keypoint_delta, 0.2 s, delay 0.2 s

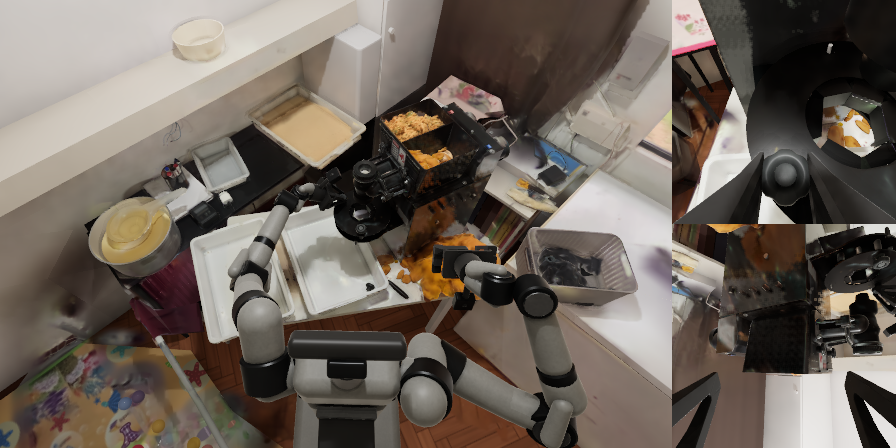R 270 763 417, 5 63 77, -100 2 5, 89. L -2 1019 773, 80 56 24, 30 -1 -95, 30. Camera 1324, -2 84 54, 100 2 0

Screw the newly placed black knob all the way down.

L497503499506501484494503517
